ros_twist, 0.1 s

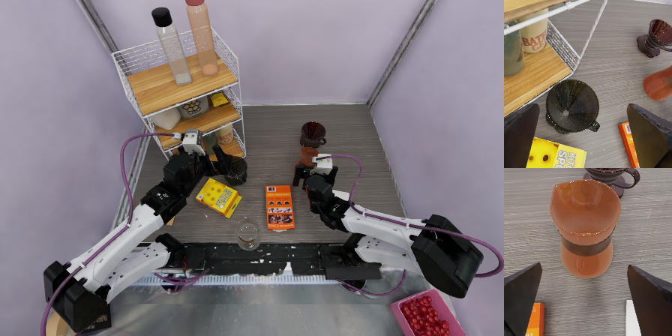R 286 -187 121, 96 -7 -28, -7 -100 1, 86. L 288 145 236, 90 -34 -27, -25 -92 31, 86. Camera -112 15 855, 49 2 -87, -1 -100 -3

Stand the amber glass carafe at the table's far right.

right_twist: {linear: {x: 0.122, y: -0.011, z: -0.049}, angular: {x: -0.03, y: 0.03, z: -0.03}}
right_gripper: {position: 0.086}
left_twist: {linear: {x: 0.000, y: 0.000, z: 0.000}, angular: {x: 0.00, y: 0.00, z: 0.00}}
left_gripper: {position: 0.086}
